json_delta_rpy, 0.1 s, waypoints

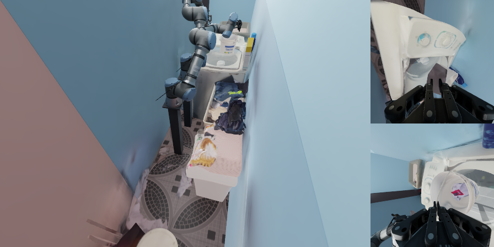R 369 622 1117, -10 78 -62, 13 -61 -78, 5. L 132 845 1101, 60 -37 -71, 79 17 58, 19. Camera 440 -1329 1738, -20 66 -73, 97 26 -4

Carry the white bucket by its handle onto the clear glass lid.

{"right": {"position": {"x": 0.4, "y": -0.5, "z": -5.8}, "rotation": {"roll": -0.7, "pitch": 0.1, "yaw": 0.2}, "grip": 0.24}, "left": {"position": {"x": -0.2, "y": -0.4, "z": 0.0}, "rotation": {"roll": -0.1, "pitch": 0.1, "yaw": -0.2}, "grip": 0.00}}
